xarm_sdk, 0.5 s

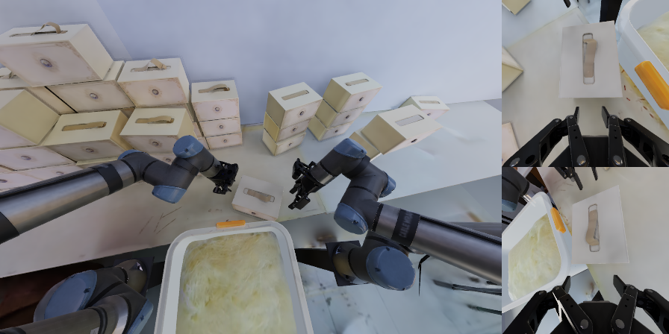R 255 -221 162, -24 43 -87, 85 -35 -40, 88. L 348 40 144, -2 -32 -95, -92 38 -11, 49. Camera 89 -22 765, 49 -5 -87, -7 -100 2
right.set_servo_cartesian([254.6, -220.6, 162.5, -155.2, -16.5, 60.3])
right.set_gripper_position(850)
left.set_servo_cartesian([348.1, 40.2, 143.8, -173.5, -17.8, -114.2])
left.set_gripper_position(480)

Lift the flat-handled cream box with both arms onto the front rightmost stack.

right.set_servo_cartesian([251.7, -219.3, 160.5, -154.9, -16.4, 60.7])
left.set_servo_cartesian([348.0, 40.2, 143.9, -173.6, -17.8, -114.2])
left.set_gripper_position(483)
